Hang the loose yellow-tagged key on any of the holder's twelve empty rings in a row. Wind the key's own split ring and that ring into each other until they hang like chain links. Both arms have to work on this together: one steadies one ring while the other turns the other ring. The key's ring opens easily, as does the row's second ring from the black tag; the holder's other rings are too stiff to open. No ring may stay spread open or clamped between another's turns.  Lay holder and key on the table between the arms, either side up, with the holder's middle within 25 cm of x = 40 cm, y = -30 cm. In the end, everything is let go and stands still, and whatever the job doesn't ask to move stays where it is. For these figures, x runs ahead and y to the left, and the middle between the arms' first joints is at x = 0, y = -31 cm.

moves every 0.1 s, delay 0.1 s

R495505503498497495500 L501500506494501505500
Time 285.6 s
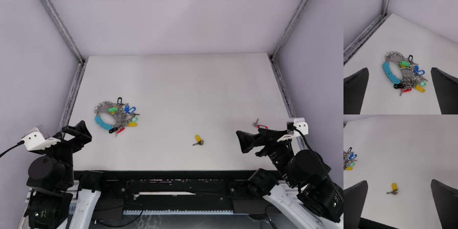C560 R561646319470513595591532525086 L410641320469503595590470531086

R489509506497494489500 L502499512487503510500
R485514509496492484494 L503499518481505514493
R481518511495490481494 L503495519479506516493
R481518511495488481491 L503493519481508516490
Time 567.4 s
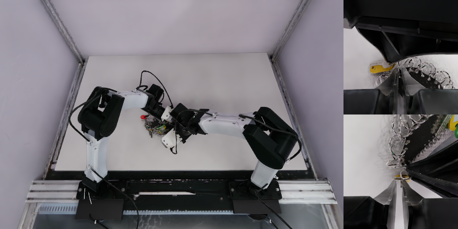C560 R508704348470593522435463566003 L505703350584538461452516414002

hold
hold
hold
R499498500
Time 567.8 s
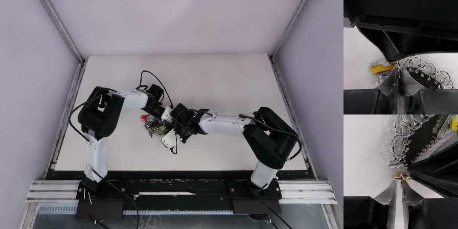C560 R508704348471593522435464567003 L505703350584538461452516414002

R499498501
R499498501
R498498501
R498498501
R498498501
R498498501
hold
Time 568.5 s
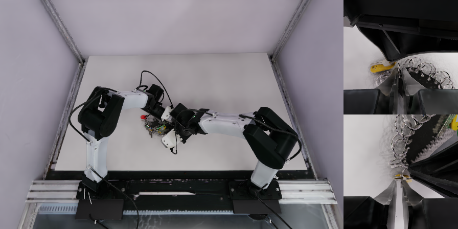C560 R509704348471593522435464567003 L505703350584538461452516414002

hold
hold
hold
hold
R499499500501499500498
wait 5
R499499500501498500498
hold
hold
hold
hold
R500499501501498500498
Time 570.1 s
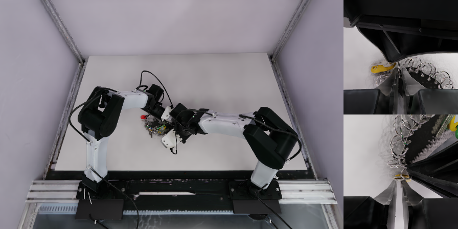C560 R508704348471593522434464566003 L505703350584538461452516414002

hold
hold
hold
hold
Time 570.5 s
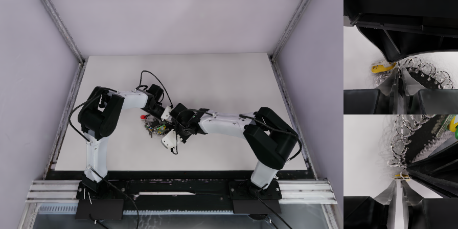C560 R508704348471593522433464565003 L505704350584538461452516414002

hold
R501502500
R502503499
R503504498
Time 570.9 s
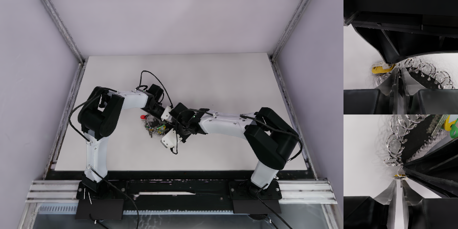C560 R508703349470593523433462564003 L505704350584538461452516414002

R502503498
R503503499
R502503499
R502503498
R502503498
R502503499
R502503499
R502503499
R502503498
R502503498
R502503498
R501502499
R501502499
R501502499
R501502499
R501502499
R501502499
R501502499
R502502499498503500498
R503503498497507501498
R502503498497506501498
R502502497498505501498
R501502498498503500498
hold
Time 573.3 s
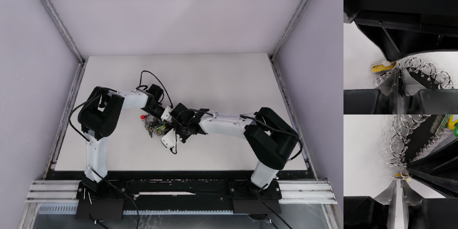C560 R509704348471593522436464567003 L505704350584538461452516414002

R499499501
R497499502
R497498502
R497498503
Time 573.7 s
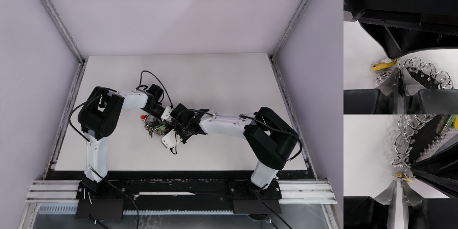C560 R509704347471593521436465568003 L505704350584538461452516414002

R497497503
R497497503
R496497503
R497497503
R497497503
R497497503
R497497503
R497497502
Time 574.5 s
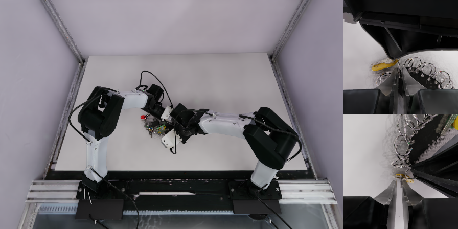C560 R509705347471593521437465569003 L505704350584538461452516414002

R498498502
hold
hold
hold
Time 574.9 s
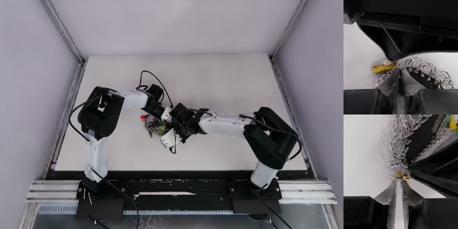C560 R508704348470593522437464569003 L505704350584538461452516414002

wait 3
R500500501501498500498
R500499502502496499498
R500499502502496499498
R500500501502496499498
R500500501501497499498
hold
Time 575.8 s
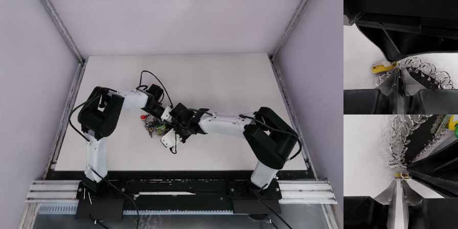C560 R508704348470593522435464567003 L505704350584538461452516414002

hold
hold
hold
R500500500501498500498
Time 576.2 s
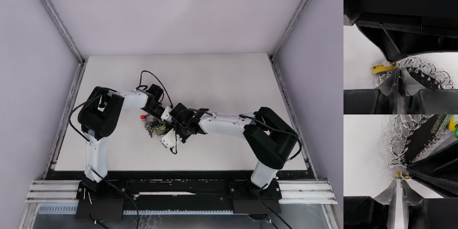C560 R508704348470593522434464566003 L505704350584538461452516414002

hold
hold
hold
hold
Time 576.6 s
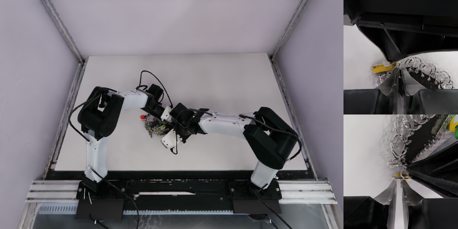C560 R508704348470593522433464565003 L504704350584538461453516414002

hold
hold
R500500500501499500498
hold
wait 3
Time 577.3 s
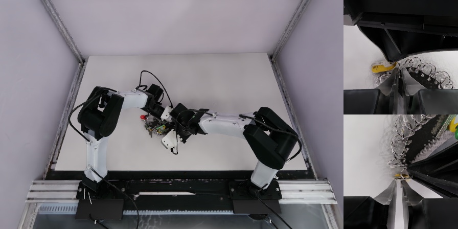C560 R508704348470593522433463564003 L504704351584538461453516413002

hold
hold
R501499500
R502499501
R502499501
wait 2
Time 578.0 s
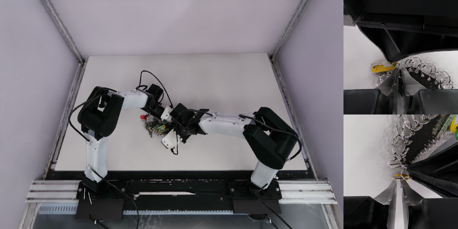C560 R508704348470593522432463564003 L504704351584538461453516413002

hold
hold
hold
hold
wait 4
